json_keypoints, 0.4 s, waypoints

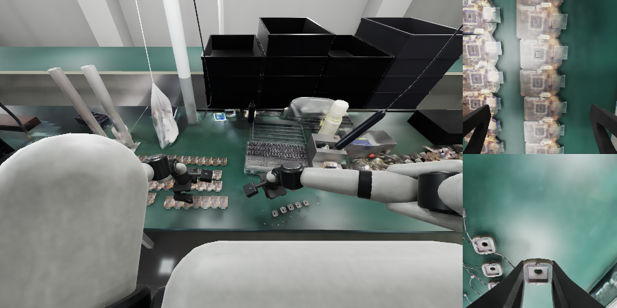R 440 -89 70, 9 0 -100, 95 30 9, 22. L 443 219 85, 0 -21 -98, -100 2 0, 89. Base. Camera 66 61 694, 69 0 -72, 0 -100 0
{"right": {"points": [429.3, -88.6, 189.1, 420.2, -95.3, 67.8, 460.1, -82.6, 71.4]}, "left": {"points": [443.2, 243.7, 202.3, 388.3, 219.6, 84.9, 497.5, 217.9, 85.0]}, "base": [0.0, 0.0, 0.000]}

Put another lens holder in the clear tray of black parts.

{"right": {"points": [533.1, -111.6, 197.5, 544.0, -117.4, 77.1, 574.5, -111.4, 83.8]}, "left": {"points": [443.2, 243.5, 202.4, 388.4, 219.7, 84.9, 497.6, 217.8, 85.0]}}
